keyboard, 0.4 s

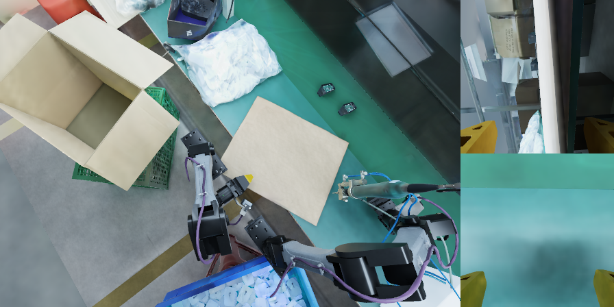R 543 813 -30, 25 91 34, 63 12 -77, 74. L 72 846 77, 83 4 55, -4 100 0, 59. Camera 857, 0 98 20, 100 0 0

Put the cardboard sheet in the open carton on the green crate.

R> a4 f2 w2 j1 x1
